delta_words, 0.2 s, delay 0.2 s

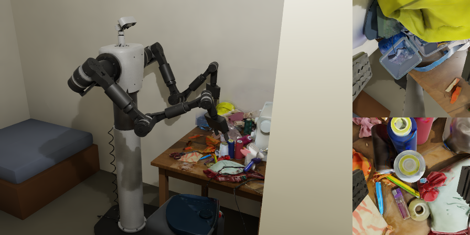R 258 709 1643, 36 90 22, 52 0 -85, 80. L 263 699 2215, -2 100 3, 38 3 -92, 80. Camera 878, 0 34 94, 100 0 0

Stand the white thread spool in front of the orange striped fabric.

R right 9 down 16 away 9 tipaway 0 L right 0 tipaway 0
